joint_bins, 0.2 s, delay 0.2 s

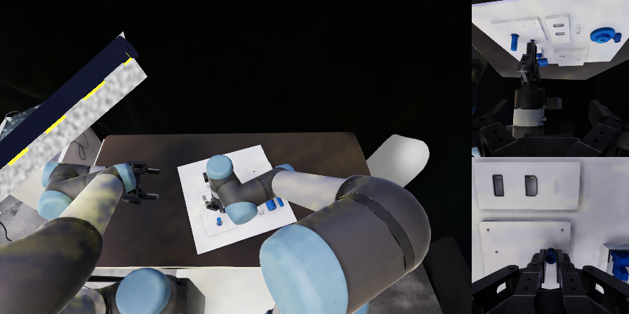R joints -152 -81 132 -140 -90 10, 301 66 47, 0 0 -100, 32 -95 0, 11. L joints -159 -95 135 -106 -152 -64, 320 281 201, 14 -90 -42, 99 16 0, 85. Camera -87 9 934, 57 2 -82, 1 -100 -1

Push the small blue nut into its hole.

128 128 128 128 128 128 130 128 128 128 128 128 128 254
